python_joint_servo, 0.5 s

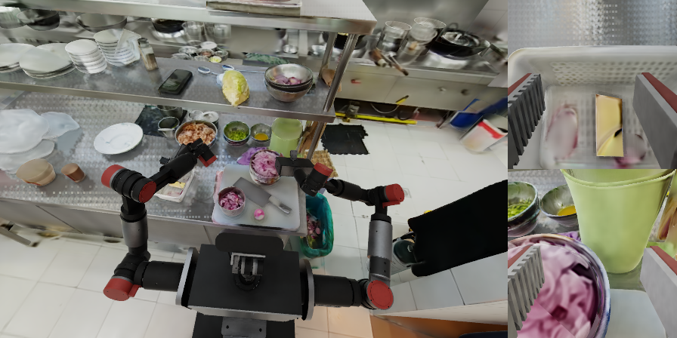R joints 9 76 30 -106 43 102 72, 510 -134 225, 88 14 -45, 10 -99 -11, 50. L joints -71 101 74 -92 -144 78 -113, 429 409 150, 9 64 -76, 99 -13 1, 46. Camera -120 -6 920, 62 2 -79, 7 -100 3
right.servo_j([0.150, 1.323, 0.528, -1.855, 0.752, 1.779, 1.251])
right.gripper.move(0.050)
left.servo_j([-1.241, 1.756, 1.286, -1.605, -2.514, 1.362, -1.964])
left.gripper.move(0.046)

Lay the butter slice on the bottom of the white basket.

finish()
